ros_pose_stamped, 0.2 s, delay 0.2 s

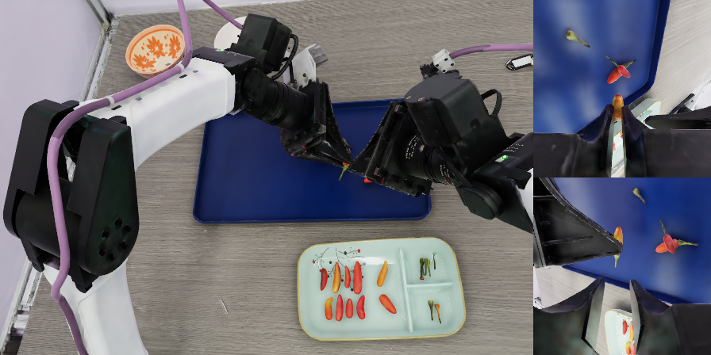R 326 18 94, 54 54 -65, -2 -76 -65, 27. L 365 55 64, 9 -65 -76, 1 -76 65, 9. Camera 0 0 704, 44 22 -87, 10 -97 -20
right_pose: {position: {x: 0.3261, y: 0.0176, z: 0.0936}, orientation: {x: -0.902, y: 0.105, z: -0.260, w: 0.329}}
right_gripper: {position: 0.0269}
left_pose: {position: {x: 0.3648, y: 0.0555, z: 0.0636}, orientation: {x: 0.937, y: 0.020, z: 0.040, w: 0.346}}
left_gripper: {position: 0.0086}

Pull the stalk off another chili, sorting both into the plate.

right_pose: {position: {x: 0.3263, y: 0.0320, z: 0.0797}, orientation: {x: -0.902, y: 0.105, z: -0.259, w: 0.329}}
right_gripper: {position: 0.0279}
left_pose: {position: {x: 0.3643, y: 0.0556, z: 0.0635}, orientation: {x: 0.938, y: 0.020, z: 0.039, w: 0.345}}
left_gripper: {position: 0.0073}
